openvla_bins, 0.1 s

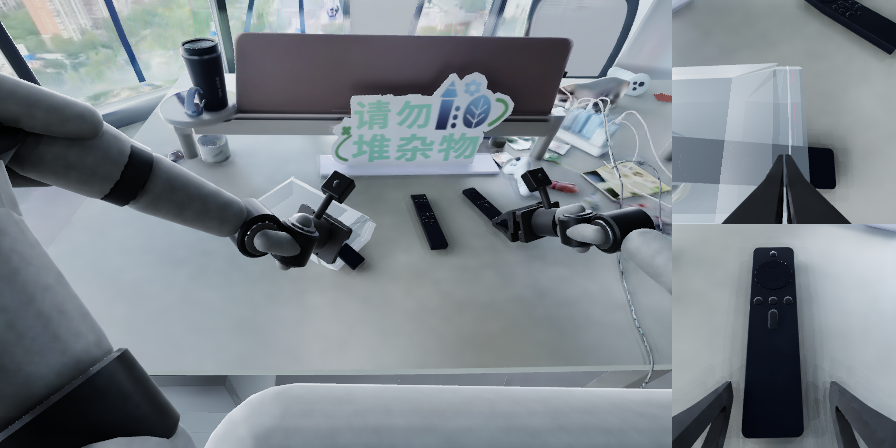R 393 -10 761, -30 -6 95, 93 -24 27, 61. L 8 19 639, 47 4 88, 77 48 -43, 1. Base. Camera 546, 2 -70 -71

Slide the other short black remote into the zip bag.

127 128 128 128 128 128 56 128 128 128 128 128 128 0 128 128 128
